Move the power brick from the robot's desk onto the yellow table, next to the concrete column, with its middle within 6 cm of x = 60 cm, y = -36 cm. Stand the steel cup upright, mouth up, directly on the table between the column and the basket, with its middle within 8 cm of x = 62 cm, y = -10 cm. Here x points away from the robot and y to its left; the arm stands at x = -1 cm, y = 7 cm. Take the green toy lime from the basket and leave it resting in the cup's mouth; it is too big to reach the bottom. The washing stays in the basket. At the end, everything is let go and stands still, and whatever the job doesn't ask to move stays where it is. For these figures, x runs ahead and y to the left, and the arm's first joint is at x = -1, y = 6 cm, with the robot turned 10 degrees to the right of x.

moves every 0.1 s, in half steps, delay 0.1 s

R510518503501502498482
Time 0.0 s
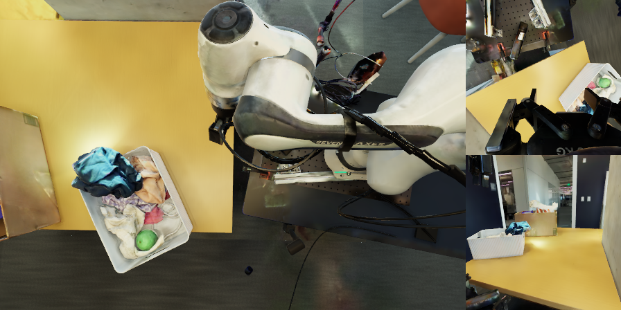C586 R495669281499598480459482411088e613594267

R519538506501504498482
R531562508501508496485
R542580513504512495495
R544578514504514495500
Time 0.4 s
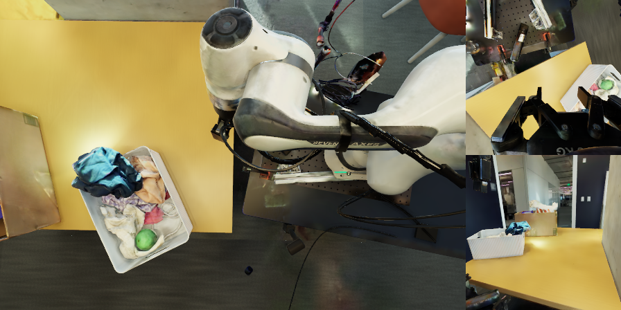C586 R497674281501598480457482411070e613594267

R550580516506514495500
R553578519507514498500
R557582520507514498500
R547558517507512498500
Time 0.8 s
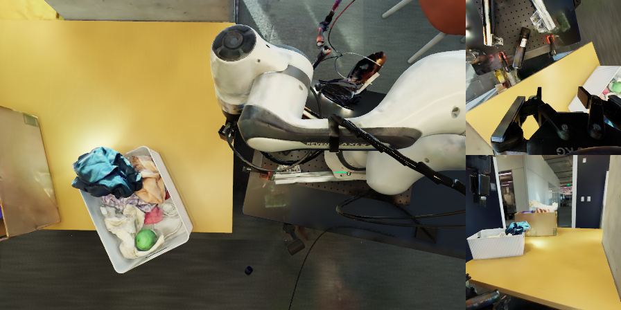C586 R502687282503598480452484414070e614594267

R548560515507512498500
R549562518507512498500
R553574519509512497500
R545558516507510498500
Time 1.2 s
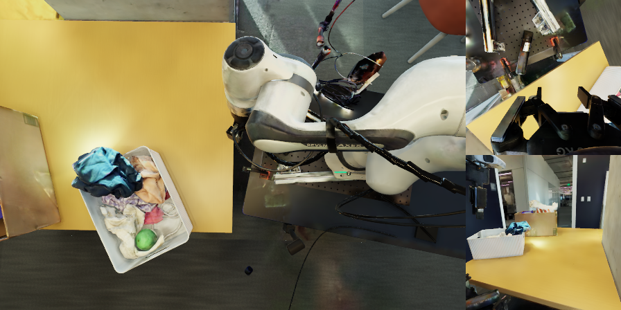C586 R508697284504598481447486416070e615594266

R545560516507510498500
R546564519507512498500
R552574521509514497500
R543556518507510498500
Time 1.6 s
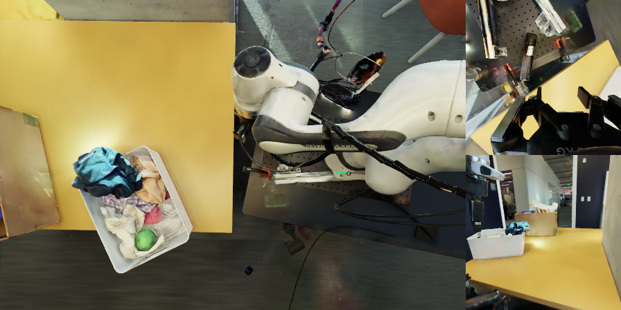C586 R513707285506598482443488419070e615594266

R543560518508510496500
R543564518508512496500
R548578521508514494500
R538562518508510496500
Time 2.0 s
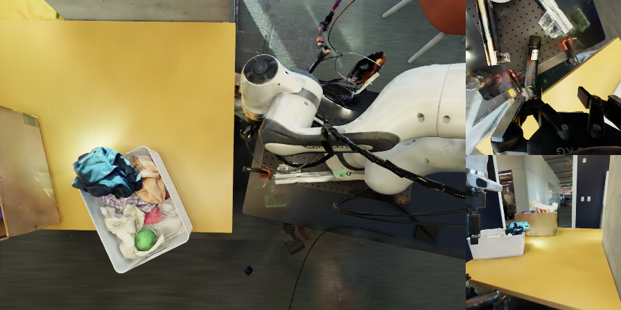C586 R519717286507598483439491422070e615594266

R538566518508510496500
R540570519508510496500
R546580521506512494500
R538562518506510494500
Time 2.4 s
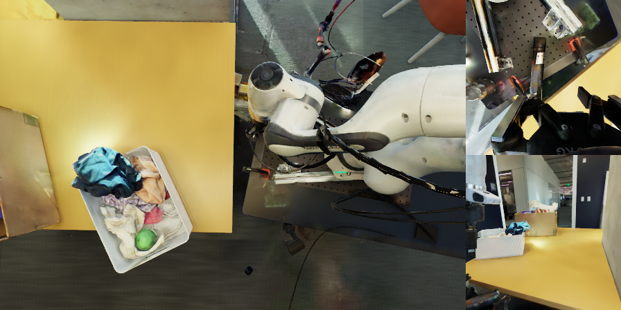C586 R524727287508598484435493425070e612594267

R538562518506510494500
R534558519506510495500
R534558519506510495500
R533554517506508495500
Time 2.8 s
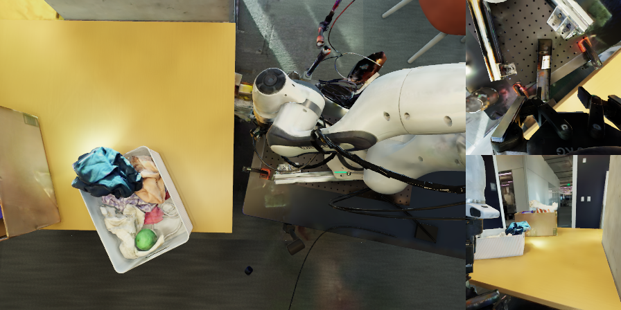C586 R529736289510598485431496428070e606593268

R527542515506506495500
R522534515505506497500
R519528514505506497500
R517524514505504497500
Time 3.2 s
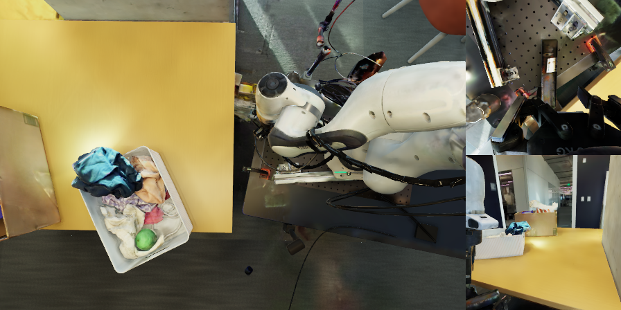C586 R532743289511598485429498429070e602593270

R517522514
R517520514503504499500
R517520514
R517520514503504499500
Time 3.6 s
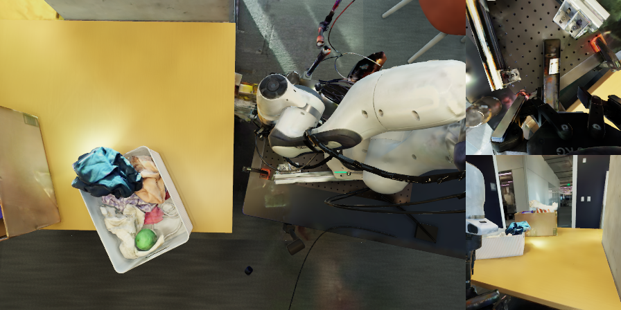C586 R533746290512598486428499430070e599594271

R513516511
R510510509
R508504509
R506502508
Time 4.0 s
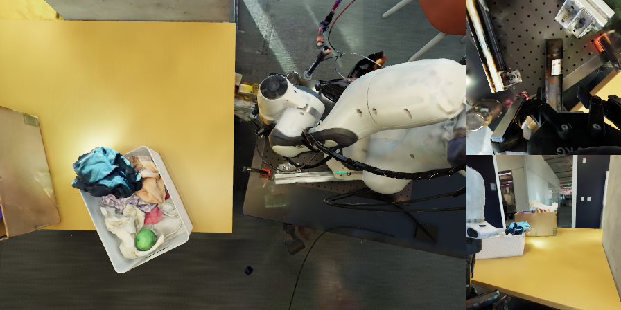C586 R535748290513598486428499431070e597594271

R506500508
R506500508
R506500508
R506500506
R505498504
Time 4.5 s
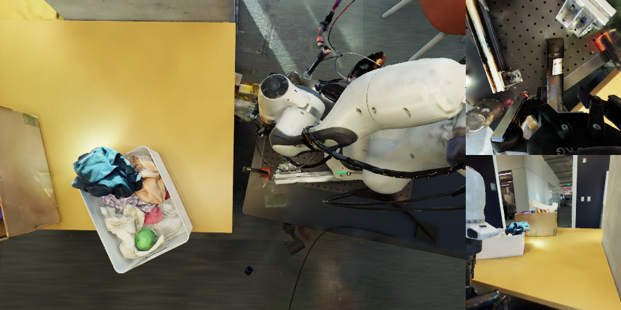C586 R535748291512598486427499431070e597594271

hold
hold
hold
hold
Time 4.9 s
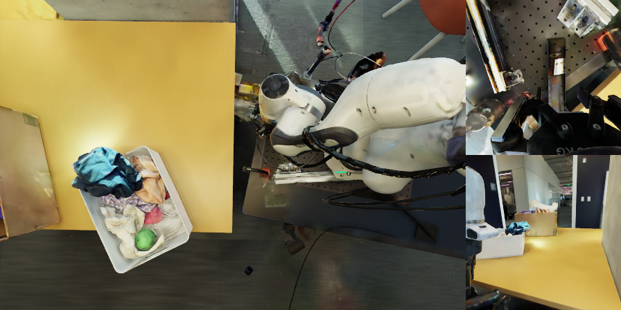C586 R535748292513598487427500431070e597594271

hold
hold
hold
hold
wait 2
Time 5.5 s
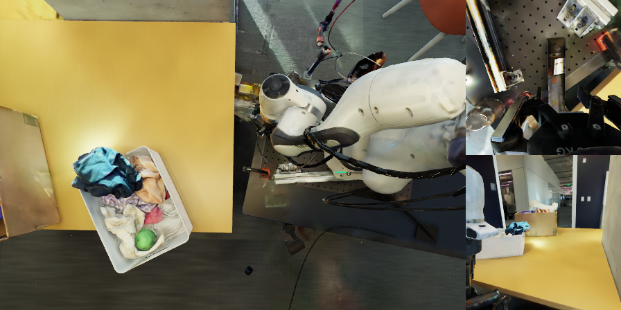C586 R535748292512598487427500431070e597594271

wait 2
R500520494
R501540490
R503564484502498501500
R502582480
R503588478
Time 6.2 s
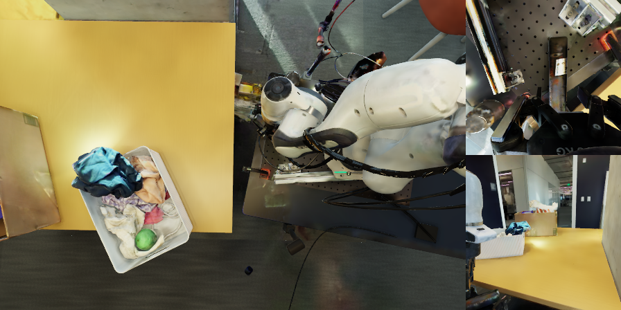C586 R536751291511599488427500431070e594594272

R501588477
R498576485
R495562488
R492550493
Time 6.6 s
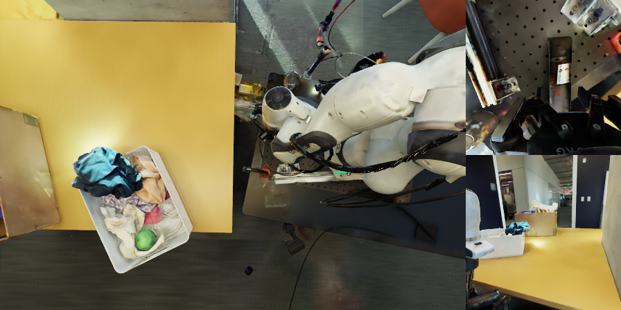C586 R538761289511599489427500432070e582597275

R487542496
R485532495
R485524495
R486518498498498499460
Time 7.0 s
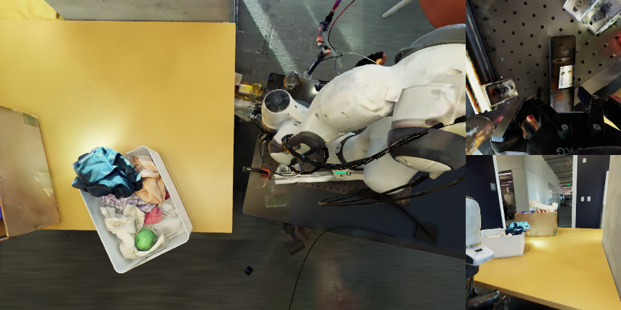C586 R539765289512599489427501431070e576599277

R486514498498498499460
R488514498498498499460
R489514496498498499460
R490514497498498499460
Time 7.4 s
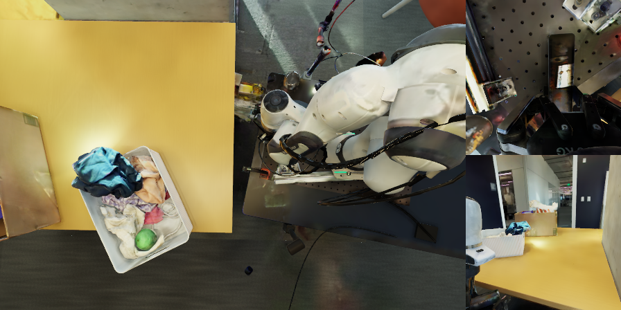C586 R538766289512599489427501431047e575599277

R493512496498498499460
R495512496498498499460
R495512496498498499460
R495512496
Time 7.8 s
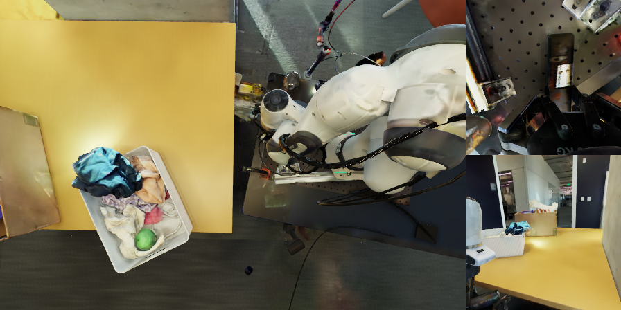C586 R538766289511599488427500431045e575599277

R495512496
R495512496
R495512496
R492492500
R489472501
R486432506
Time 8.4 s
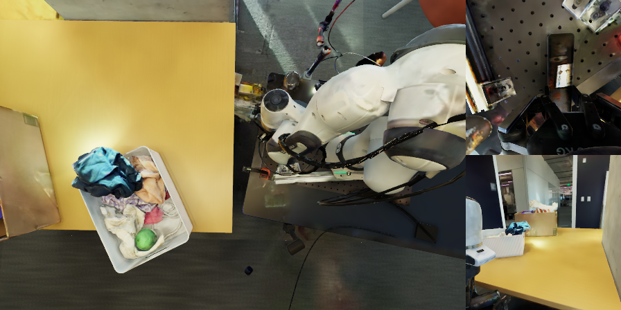C586 R537766289511599488428500431045e576599277

R482392509
R471360525500498500490
R465340537501494503490
R457366556501488503490
